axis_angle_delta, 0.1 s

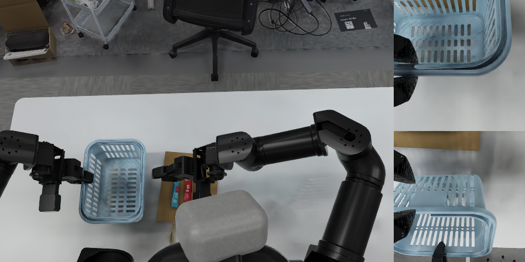R 318 164 202, 1 71 -71, -1 71 71, 38. L 317 403 173, 0 -17 -99, 0 99 -17, 16. Camera 23 32 1295, 38 1 -92, -2 -100 -1

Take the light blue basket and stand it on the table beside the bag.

right position: -0.1 0.3 -0.5; rotation: -0.65 0.58 -0.50 0.2; gripper: 3.7
left position: -0.1 0.0 -3.0; rotation: -0.55 0.80 0.25 0.2; gripper: 0.0
